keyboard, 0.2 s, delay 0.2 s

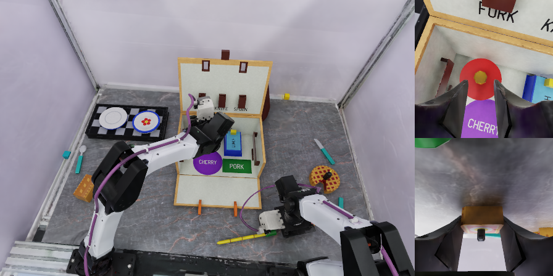R 340 870 242, 26 97 3, -17 1 99, 49. L -9 766 547, -19 50 84, 97 -1 23, 35. Camera 884, 1 83 55, 100 -2 0

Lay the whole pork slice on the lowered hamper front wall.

R> a25 r14 w5 i1 e2 j5 x43
